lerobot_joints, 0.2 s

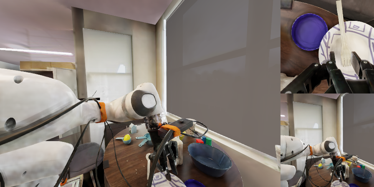R joints -118 58 114 -135 -73 96 -72, 445 -231 87, 12 -34 -93, -99 -14 -8, 34. Camera 215 -456 400, 44 90 -6, 90 -44 -2
{"j1.pos": -117.9, "j2.pos": 57.5, "j3.pos": 113.7, "j4.pos": -135.3, "j5.pos": -72.7, "j6.pos": 96.4, "j7.pos": -72.1, "grip.pos": 38}

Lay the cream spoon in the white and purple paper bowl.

{"j1.pos": -116.9, "j2.pos": 58.0, "j3.pos": 114.8, "j4.pos": -132.6, "j5.pos": -63.2, "j6.pos": 94.6, "j7.pos": -64.4, "grip.pos": 38}
